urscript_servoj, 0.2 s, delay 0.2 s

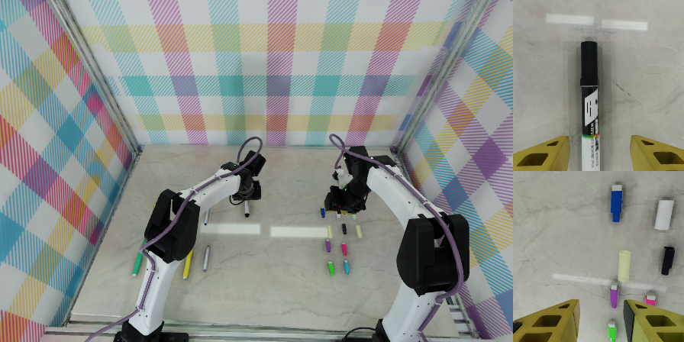R joints 8 107 88 -64 -14 9, 370 -219 123, 9 24 -97, 0 -97 -24, 28. L joints -30 131 106 -43 -10 -32, 475 65 53, 40 -3 -92, 5 -100 5, 39. Camera -80 4 868, 63 3 -77, 3 -100 -2
servoj([0.1327, 1.8653, 1.5395, -1.1161, -0.2368, 0.1523]) # right
rq_move(178) # right
servoj([-0.5279, 2.2919, 1.8576, -0.7507, -0.1799, -0.5498]) # left
rq_move(148) # left

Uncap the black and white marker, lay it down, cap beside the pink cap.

servoj([0.1331, 1.8608, 1.5521, -1.1390, -0.2491, 0.1550]) # right
servoj([-0.5292, 2.3093, 1.8687, -0.7702, -0.1871, -0.5523]) # left
rq_move(147) # left
